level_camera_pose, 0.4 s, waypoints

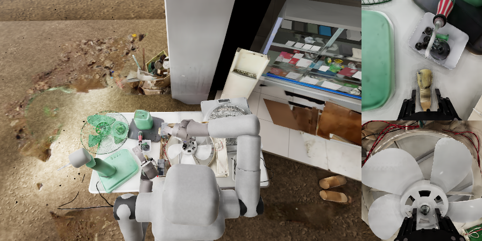R 54 1022 357, 17 98 6, 45 -13 88, 36. L -227 1170 286, -21 88 43, 81 -9 58, 38. Camera 1195, 0 89 46, 100 0 0
R513756339517598506545487588036 L443793321479588543581491558038

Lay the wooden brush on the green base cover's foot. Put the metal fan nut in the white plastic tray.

R514758339516599506545487588035 L444796321479588543581492558037
